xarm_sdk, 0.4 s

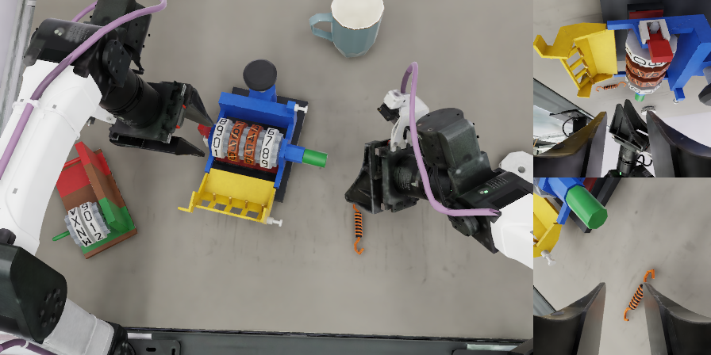R 261 -71 76, 36 64 -68, 40 -76 -51, 39. L 306 165 178, 1 -26 -97, 97 -22 7, 42. Camera 14 6 891, 31 8 -95, 3 -100 -7
right.set_servo_cartesian([260.7, -71.3, 76.2, -142.9, -32.1, 5.6])
right.set_gripper_position(363)
left.set_servo_cartesian([306.0, 165.5, 177.5, 175.9, 14.3, 76.4])
left.set_gripper_position(385)

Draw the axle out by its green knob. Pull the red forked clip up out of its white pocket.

right.set_servo_cartesian([272.1, -61.5, 91.9, -143.1, -46.3, 17.9])
right.set_gripper_position(369)
left.set_servo_cartesian([351.7, 175.2, 164.6, 179.4, 14.7, 76.0])
